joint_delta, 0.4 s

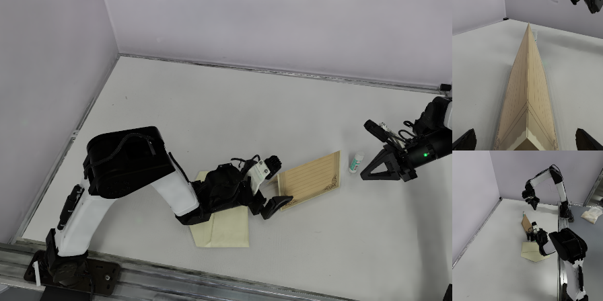R joints 5 118 85 -84 -58 -78, 294 -230 143, -32 82 -47, -79 5 62, 0. L joints -57 125 48 61 -1 -1, 285 -36 66, 54 -80 -27, -83 -56 0, 91. Camera -215 9 863, 59 10 -80, 16 -99 0

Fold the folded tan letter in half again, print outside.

L500520517505506499458
